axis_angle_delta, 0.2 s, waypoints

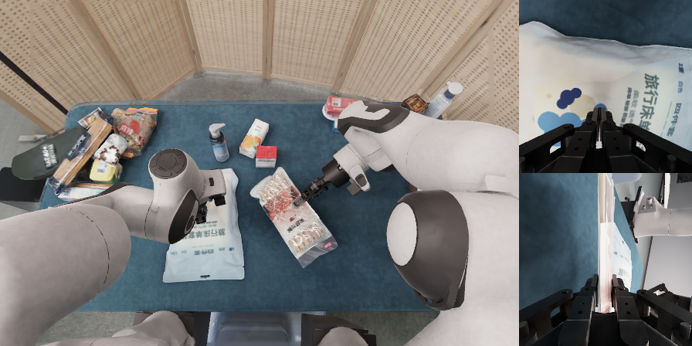R 394 -106 103, -55 70 -45, -28 35 89, 13. L 358 177 87, 0 0 -100, -95 -32 0, 1. Camera 162 -15 888, 37 4 -93, 8 -100 -1

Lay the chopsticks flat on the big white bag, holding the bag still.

right position: 0.0 0.9 0.1; rotation: -0.11 -0.01 -0.99 0.9; gripper: 0.0
left position: 0.1 1.5 0.0; rotation: -0.01 0.00 -1.00 2.5; gripper: 0.0
